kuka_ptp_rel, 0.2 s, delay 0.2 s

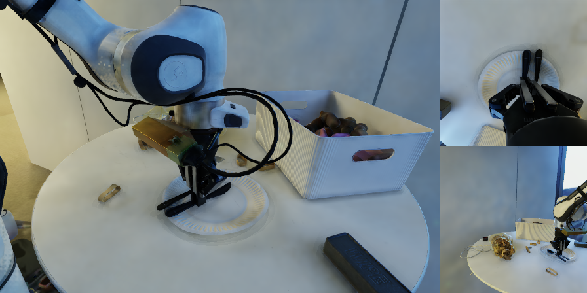R joints -16 -29 -12 -160 -9 131 2, 312 -161 22, -1 0 -100, 39 92 -1, 12. Camera -62 -355 346, 83 33 -44, 39 -92 4

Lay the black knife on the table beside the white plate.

PTP_REL {A1 -0.23, A2 -0.11, A3 -0.89, A4 2.48, A5 -0.68, A6 -2.48, A7 -3.17}
GRIP(0.0)
